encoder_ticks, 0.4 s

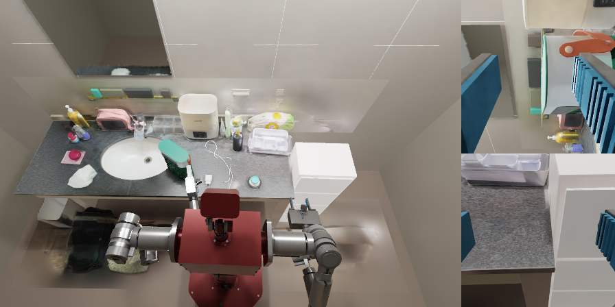R joints 47 -94 80 122 -34 -13 -154, 285 -383 205, 93 1 -38, 0 -100 -1, 74. L joints -80 -89 164 -97 99 87 3, 418 208 266, 97 24 1, 0 0 -100, 42. Camera -191 -41 1434, 53 2 -85, 4 -100 0
2586,977,2960,3436,1666,1896,299,74,1133,1031,3909,949,3176,3036,2084,42

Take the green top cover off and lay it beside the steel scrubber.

2586,977,2960,3436,1666,1896,299,74,1174,1033,3765,906,3188,2884,2081,40
